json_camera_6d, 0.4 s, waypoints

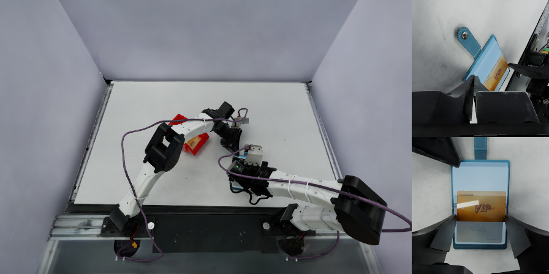R 169 158 868, 12 -20 97, 99 14 -9, 84. L 144 72 929, 71 57 41, 45 8 -89, 0. Camera 857, 0 -51 -86
{"right": {"position": [0.169, 0.158, 0.868], "rotation": [0.117, -0.971, -0.209, 0.986, 0.139, -0.094], "gripper": 0.084}, "left": {"position": [0.144, 0.072, 0.929], "rotation": [0.541, -0.817, 0.200, 0.449, 0.079, -0.890], "gripper": 0.000}}

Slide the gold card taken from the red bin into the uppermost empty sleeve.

{"right": {"position": [0.169, 0.143, 0.876], "rotation": [0.104, -0.967, -0.231, 0.987, 0.128, -0.092], "gripper": 0.073}, "left": {"position": [0.140, 0.081, 0.942], "rotation": [0.550, -0.806, 0.217, 0.478, 0.091, -0.873], "gripper": 0.000}}
